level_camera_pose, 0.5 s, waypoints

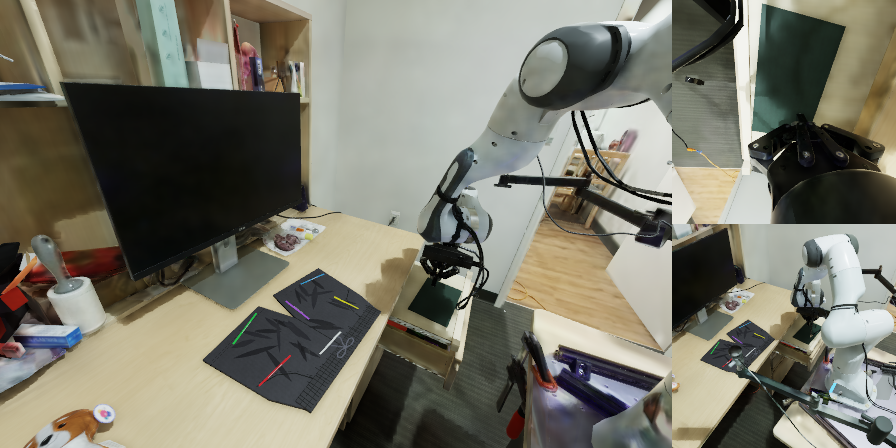R 368 567 719, 0 100 2, -91 -1 41, 1. Camera 526, 3 45 89, 100 -6 0
R592642430500600502409499541001

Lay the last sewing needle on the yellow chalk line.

R564618407501600499402501480000
